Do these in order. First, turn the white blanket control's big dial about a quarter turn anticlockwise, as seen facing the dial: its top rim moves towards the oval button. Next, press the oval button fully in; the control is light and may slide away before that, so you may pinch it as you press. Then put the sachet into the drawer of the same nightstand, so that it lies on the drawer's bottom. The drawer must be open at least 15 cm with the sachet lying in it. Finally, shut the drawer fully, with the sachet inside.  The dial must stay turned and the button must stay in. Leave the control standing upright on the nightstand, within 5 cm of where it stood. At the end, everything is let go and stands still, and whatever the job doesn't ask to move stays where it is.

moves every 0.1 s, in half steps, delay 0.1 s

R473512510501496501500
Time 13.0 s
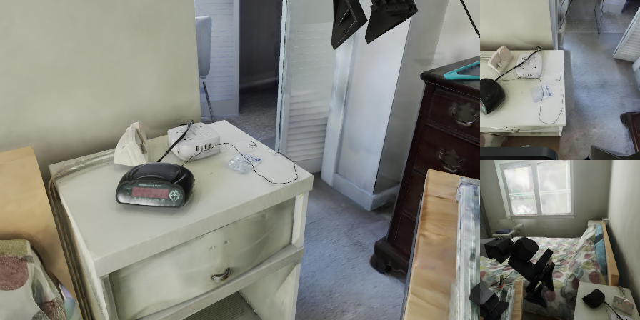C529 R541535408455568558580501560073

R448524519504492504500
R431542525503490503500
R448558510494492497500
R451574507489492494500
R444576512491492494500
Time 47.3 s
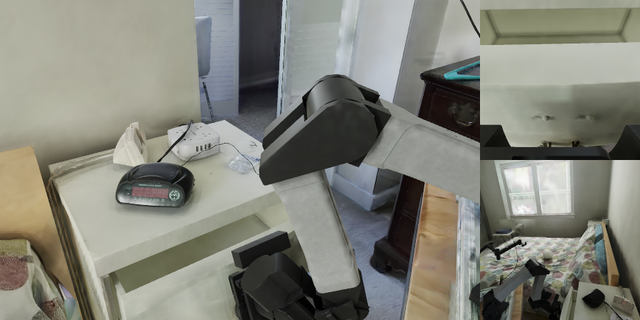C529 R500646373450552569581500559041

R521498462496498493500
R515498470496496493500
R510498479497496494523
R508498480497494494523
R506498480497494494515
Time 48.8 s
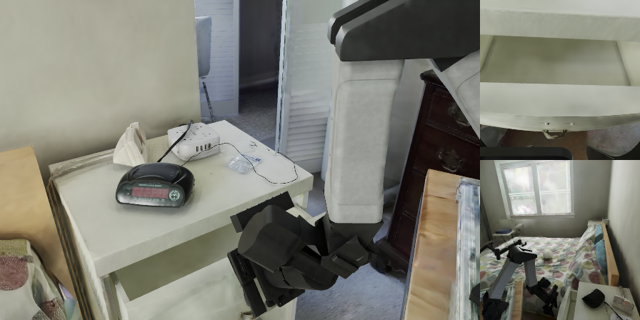C529 R506626366460570559580495560065

R496388527469500492508
R473388536470498496500
R448416553475496500500
R438446566477494500500
R447476563482494496500
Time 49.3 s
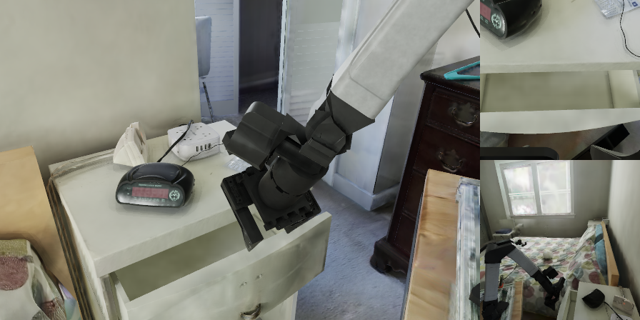C529 R506604373468583546582500558073

R454514561483494492500
R461550560484494487500
R476558550487494487500
R485572541493494490500
R485580535496496493500
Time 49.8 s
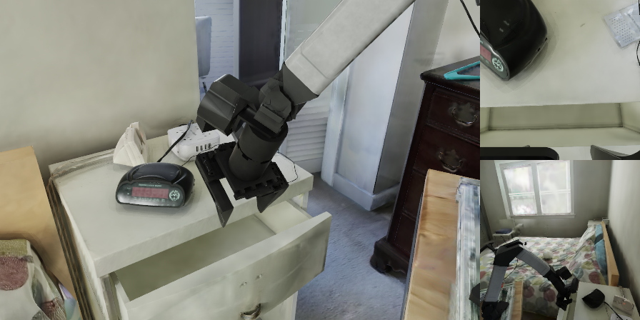C529 R497604385469587538581503558073

R486584534497496494500
R495586528497498494500
R497582525
R507560510
R520540494497500494500
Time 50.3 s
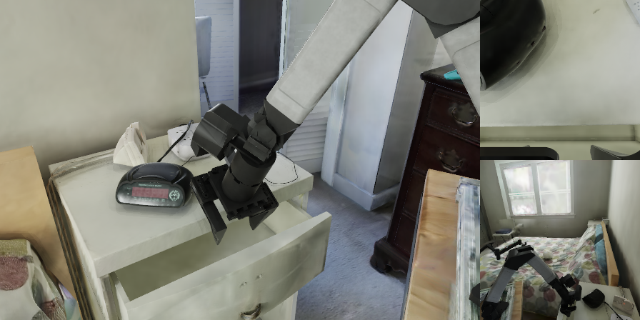C529 R494617388469588537580503560073

R528526483
R539526471499500493500
R541518462
R534504452
R538498442
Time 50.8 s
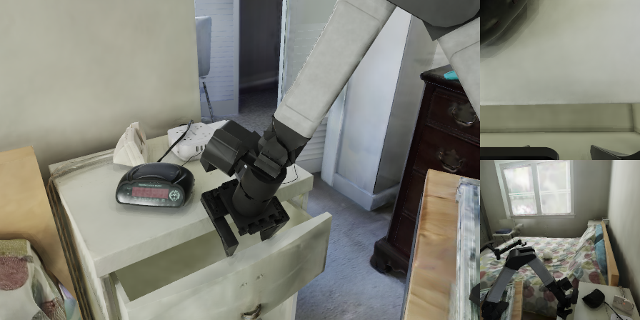C529 R499621384471588536580502560073

R545508435
R548516435496502496500
R536518452494502494500
R534518457494502494500
R531518463493502496500
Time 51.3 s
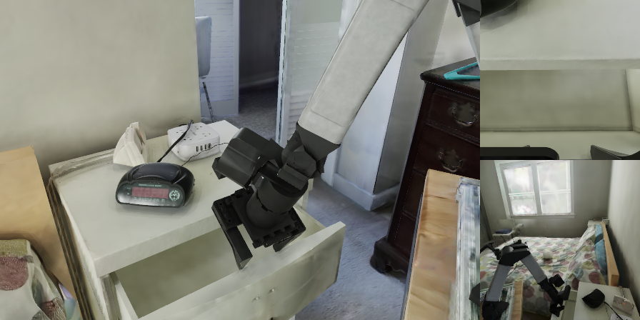C529 R504619375469587539580502560073

R534518460493502496500
R531518463494502494500
R528518469494502494500
R527516470496502496500
R527516470493500496500
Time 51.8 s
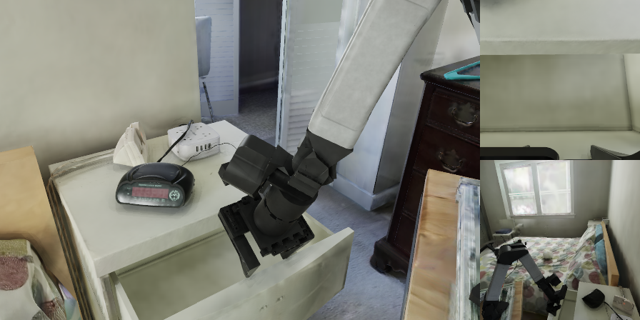C529 R507619371470587539580501559073

R527516470493500496500
R524516473493500496500
R521516479494500494500
R517516483496500496500
R515516484496502496500
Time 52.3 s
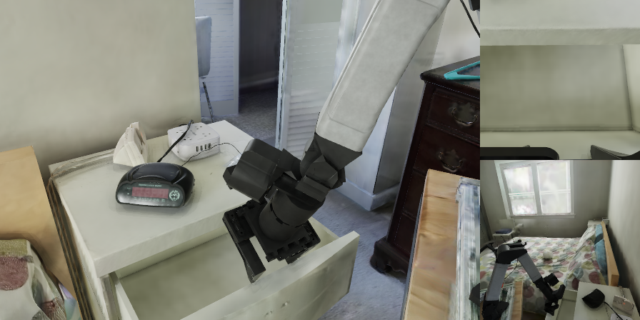C529 R509619368470587539580502560073

R517516486496500496500
R517516486493500496500
R514516486493500496500
R514516486493500496500
R514516489494500494500
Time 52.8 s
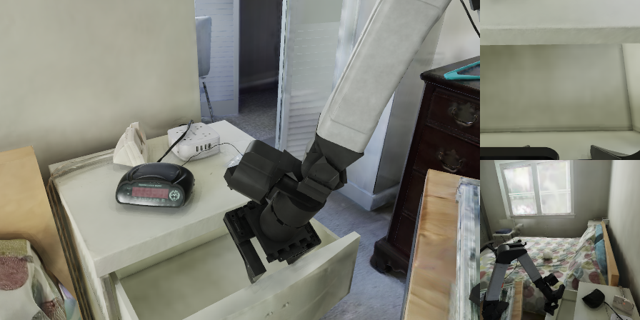C529 R509619368470587539581502559073

R514514489494500494500
R511514491496500496500
R511512491496498496500
R510512493496498496500
R508512494
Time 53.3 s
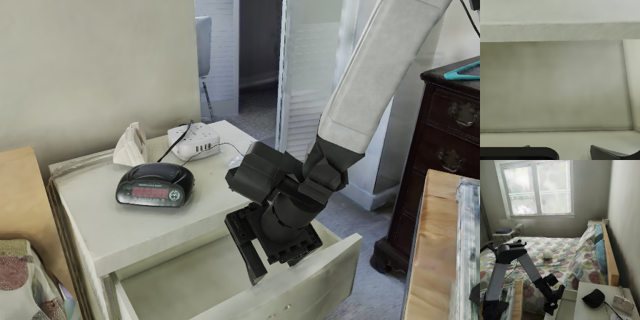C529 R510620367470587538581502559073

R507510496
R507508499
R506508500
R504506501
R503502503
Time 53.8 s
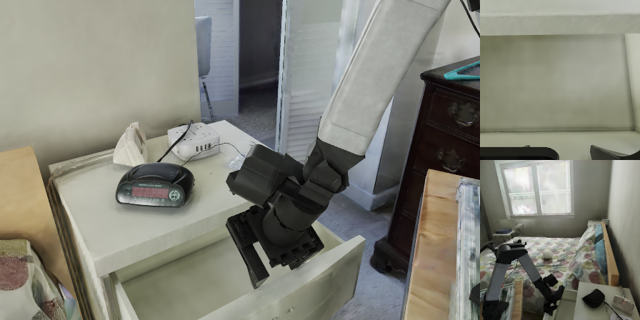C529 R510621366470588536581503559073

R501500504
R500498506
R500498506
R500498506
R500498506
R500498506
R500498506
R500498506
R499498504
R486484526
R472470548
R459462553
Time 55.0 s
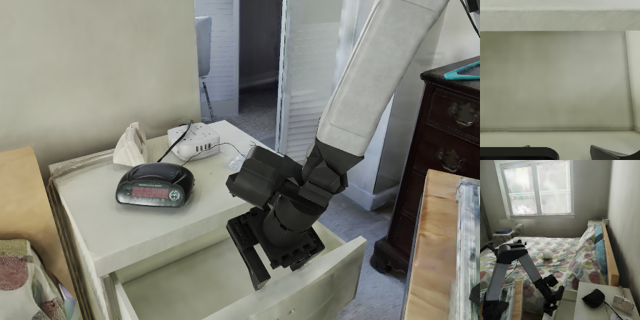C529 R511621366473590535580501560073

R445428561506500508500
R431394564507498513500
R423364570507500518500
R420376561511500525500
R418364563513500530500
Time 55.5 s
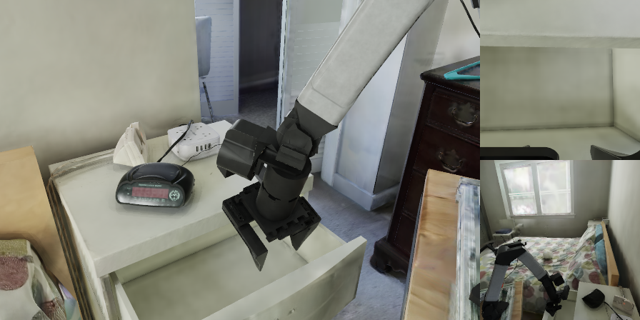C529 R511613373482593531581496559073

R437376573510506521500
R444376594509514520500
R441396585511512525500
R451418589511516523500
R468436592509520517500
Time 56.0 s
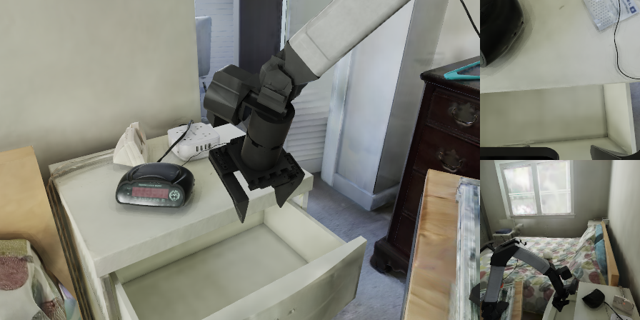C529 R505600383481593533584498554073

R468442601509524517500
R473454611509528514500
R480466606504530510500
R478468608504530510500
R478466613507532513500
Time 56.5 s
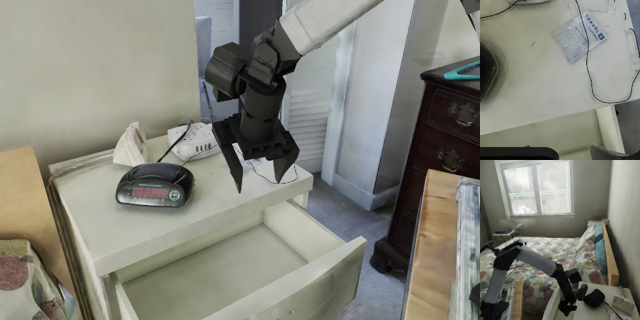C529 R505597399486593534591499541073

R478464613507532513500
R478464608507530513500
R478464585510524513500
R479464575510520513500
R481464568510518510500
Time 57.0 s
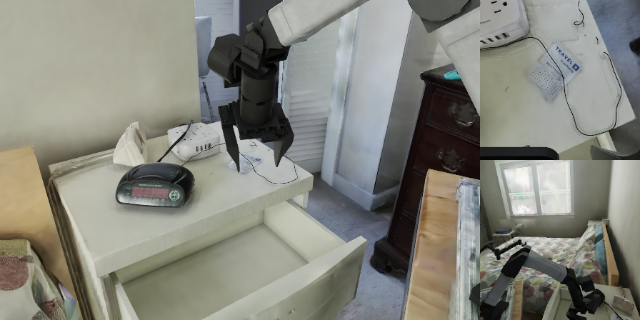C529 R506597415492594534597499525073

R481466571510518510500
R486468568510518510500
R486468562511516511500
R486466557513514510500
R486466554511512508500
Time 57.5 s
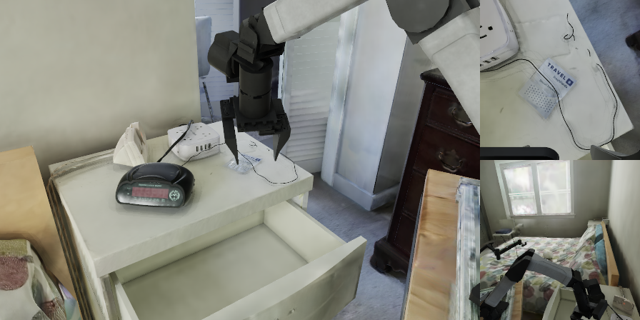C529 R505597421495594533599499517073

R486466554511512508500
R488466555513512510500
R490466552511512508500
R489466545513510507500
R488468541514508508500
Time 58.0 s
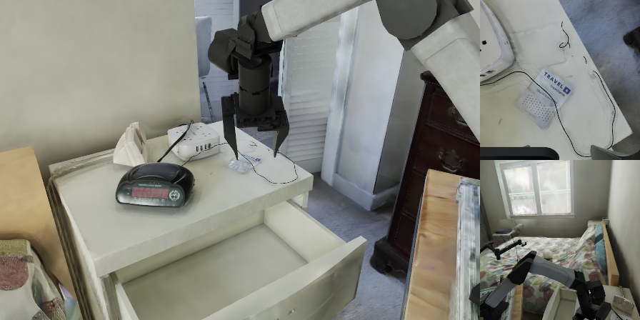C529 R505596425496595532599499513073

R488468535514506508500
R488468535513506507500
R489468537513506507500
R489468537514506508500
R493472530513506507500
R497478523510504504500
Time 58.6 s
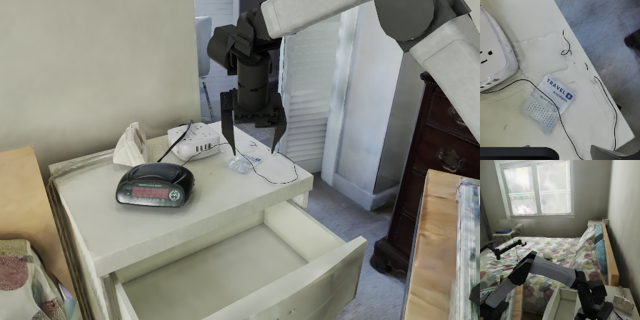C529 R504595427495594534599501511073

R497480514506502503500
R494480511504500504500
R496486504
R499492501
R499492499
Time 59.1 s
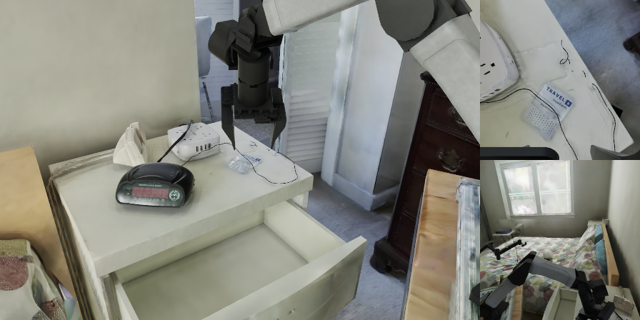C529 R504594430495593537600502510073

R499492499
R499492499
R499492499
R499492499
R499494499
R499492499
R499494499
R499496499
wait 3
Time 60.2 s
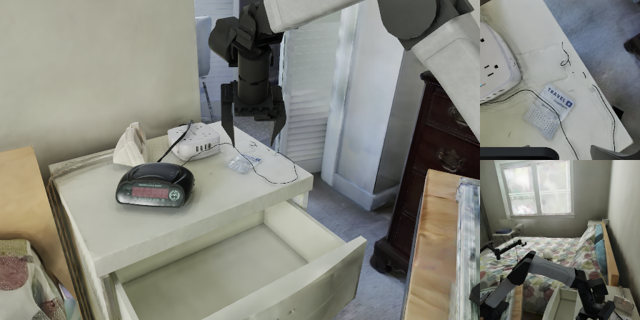C529 R504592430494592538599503510073

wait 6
R492518511500500500474
R482532524501500499474
R472546537501500499460
R472566540499500496480
R487574524494500492488
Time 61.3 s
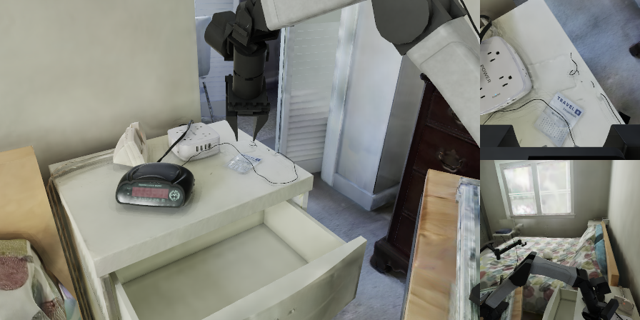C529 R499591434490591541599506510021

R499578516491500489496
R499568516493500490486
R496560516496500493500
R500560508496500493506
R506562503494500492500
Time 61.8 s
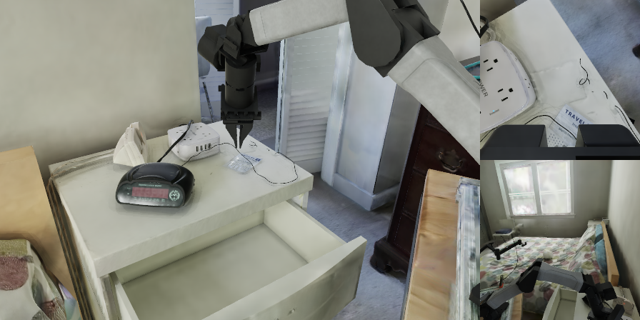C529 R496597438491591540599505509005

R507562501494500492500
R506562503496500493500
R504560504496500493500
R506562503496500493500
R507562501496500493500
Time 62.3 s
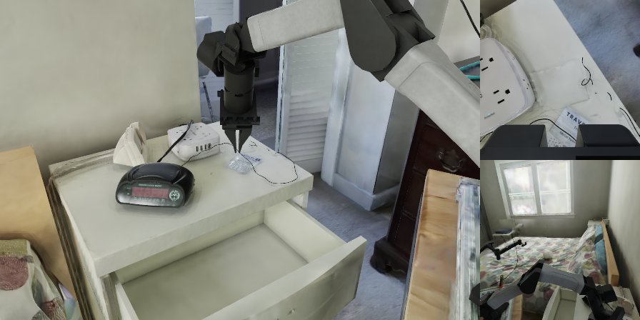C529 R496601438492591540599505509005

R508556500496500493500
R511552497494500492500
R513552496494500492500
R513552496494500492500
R513552496494500492500
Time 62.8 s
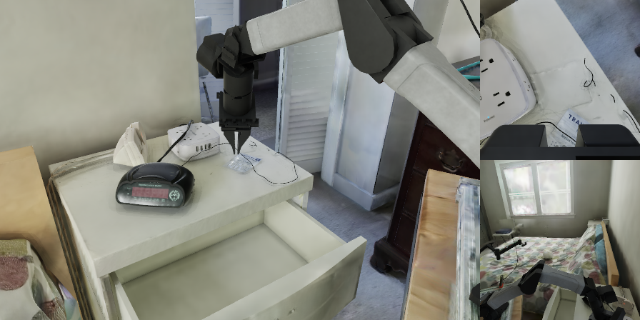C529 R495602439491591540599506509005

R513546496494500492500
R510530499497500494500
R504512501
R506512500
R504512501
R506512500
R506512500
R506512500
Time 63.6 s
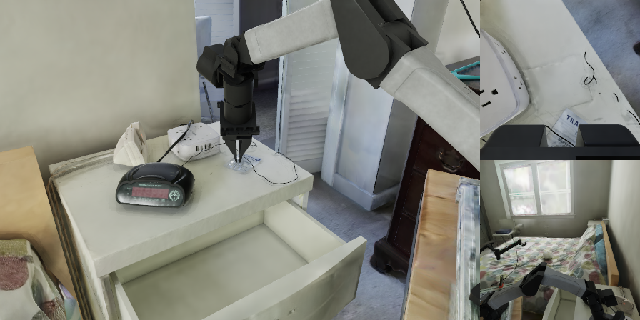C529 R496606438493592538599503510005

R506512500
R506512500
R506512500
R506510500
R498510484
R491510472
R486510458
R484510448
R478510434
R473510422492500500500
R465510410487498502500
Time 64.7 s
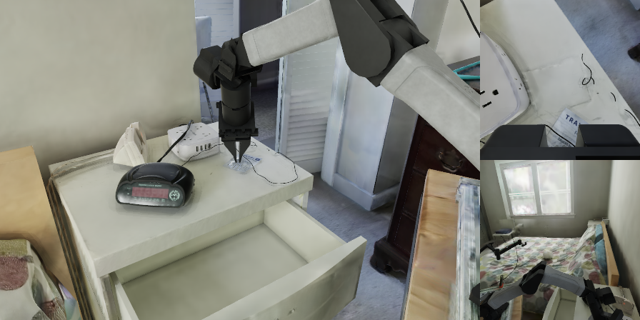C529 R496606439496590544600501507005

R461510397483494503500
R455510389482492504500
R451510384482490504500
R457510398480492506500
R465510413479492507500
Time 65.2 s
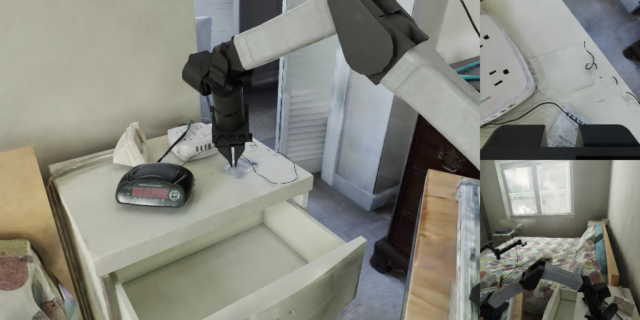C529 R493606433499588547600498505005

R473470422479492507517
R475430425479492507517
R468398432482492510525
R457368449492496517514
R459376471511512523520
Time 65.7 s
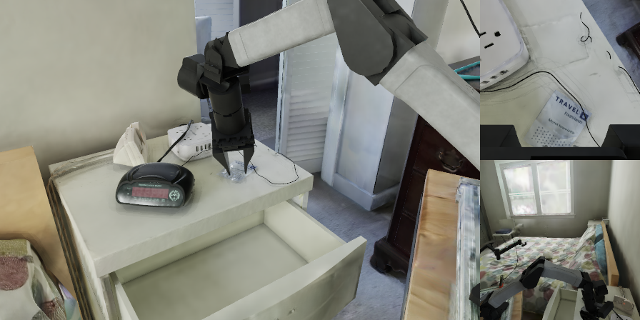C529 R496604423505593536599492507035

R474400475521526521510
R493420470524534518518
R498434470524534513510
R498436476524532513506
R491432486520522514500
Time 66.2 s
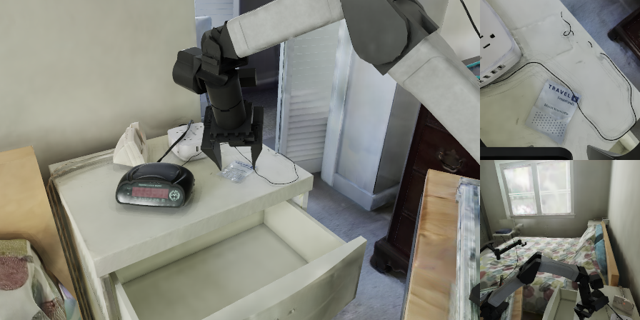C529 R497600419510591541599493492063

R487426487520520517511
R486424489520518517512
R487426485521518515506
R487428482520518514500
R487430482518518515500
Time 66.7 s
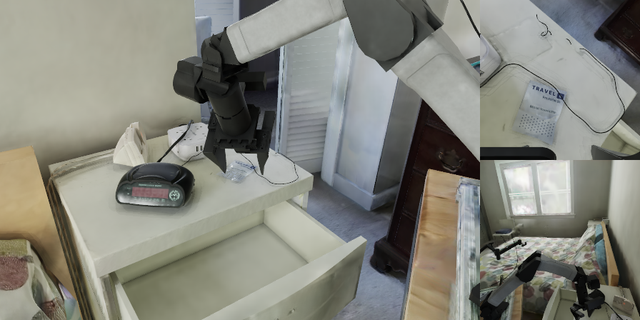C529 R500601417517587546597492479075

R486430486516512515500
R484428487513508515500
R482426490511504514500
R479426490509500514500
R477426489509500514500
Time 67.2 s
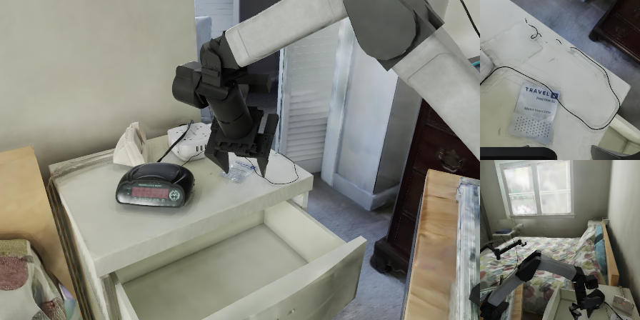C529 R501601417520585548596494472074

R477426489509498514500
R477432492509498514500
R484446496506500511500
R494468500503500506500
R501488501
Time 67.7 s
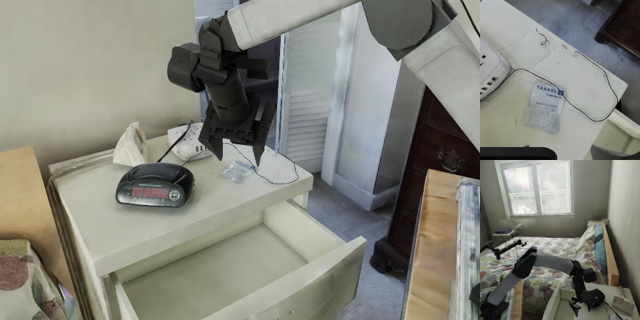C529 R498593415515585551596500473074

hold
hold
R500514523500506500500
R500530545500512500500
R495544565501518501500
R499564572501520499500
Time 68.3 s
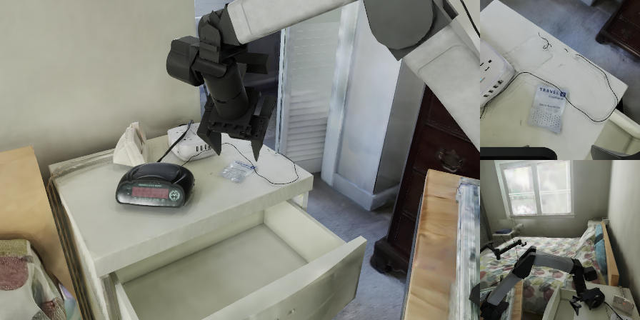C529 R496591418514584552596502471074

R512572556497518494500
R510568544497514494500
R505558538499510496500
R500552537500510497500
R506546528499508496500
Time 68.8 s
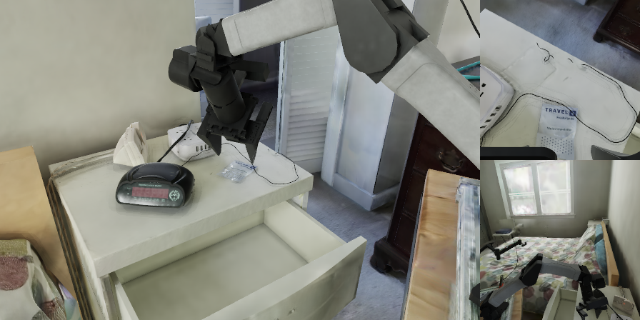C529 R496597426518584551593503463074

R509550520499506496500
R510552515497504494500
R509556514497504494500
R507560516499504496500
R506558514
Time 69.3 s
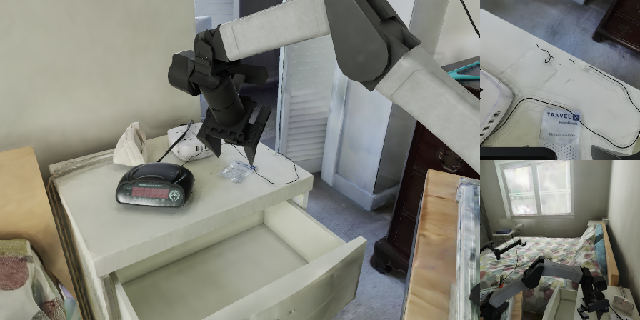C529 R496600428519584551592502461074

R507556516
R511556511497504494500
R513554510496504493500
R514550508497504494500
R511542511497502494500
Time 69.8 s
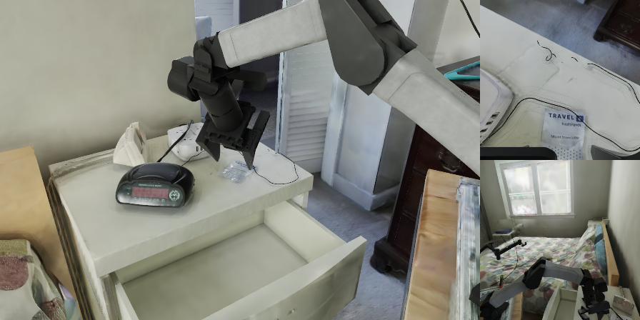C529 R495602429519584551592503461074

R511540511
R513538510
R511534508
R504520507
R499506504
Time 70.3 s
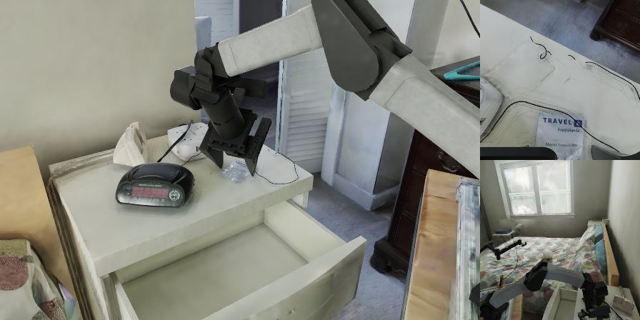C529 R497607429521584550592500460074

R500506503
R501506501
R501506501
R503506500
R503506500
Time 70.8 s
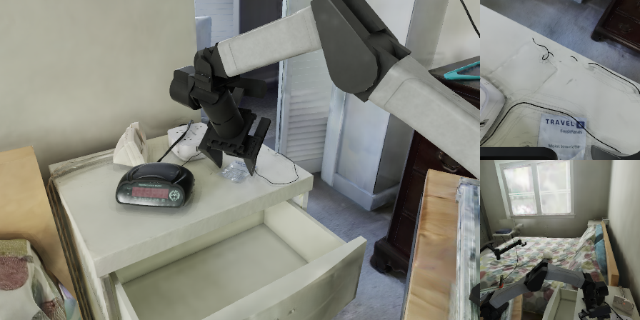C529 R496607430521584550592500460074

R503506500
R503506500
R501506499
R501506499
R501506499
R501506499500502500472
R501506499500502500472
R508504494497502497486
R508504491497500497493
R507504493497500497493
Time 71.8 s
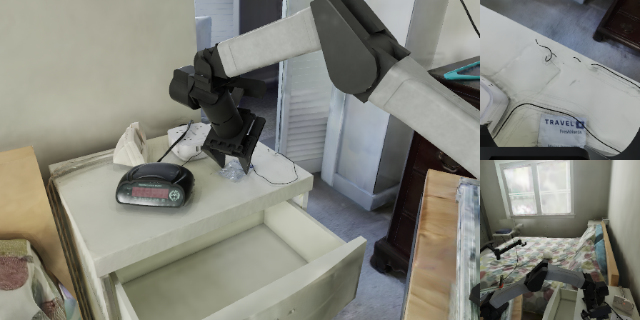C529 R495607431520584551592502460053

R507504493497500497493
R493498487
R479490482499500501490
R462484479501500504490
R450478476504498507504
R445450482507496513500
R439424485510494518500
